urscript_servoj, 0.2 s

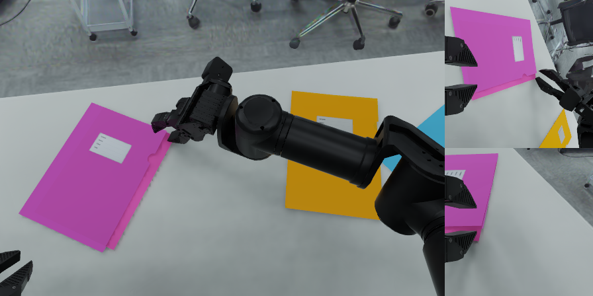R joints -63 -18 77 -80 -150 -2 -51, 532 111 40, 27 49 -83, -40 -73 -56, 34. L joints -7 135 -85 -130 62 -51 -12, 243 358 159, 60 -51 -62, -65 -76 0, 27. Camera 165 12 770, 39 -4 -92, -11 -99 0
servoj([-1.1022, -0.3206, 1.3509, -1.3935, -2.6121, -0.0314, -0.8960]) # right
rq_move(175) # right
servoj([-0.1253, 2.3616, -1.4912, -2.2699, 1.0847, -0.8843, -0.2026]) # left
rq_move(192) # left

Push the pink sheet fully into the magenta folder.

servoj([-1.1023, -0.3110, 1.3539, -1.3787, -2.6112, -0.0247, -0.8894]) # right
rq_move(172) # right
rq_move(190) # left
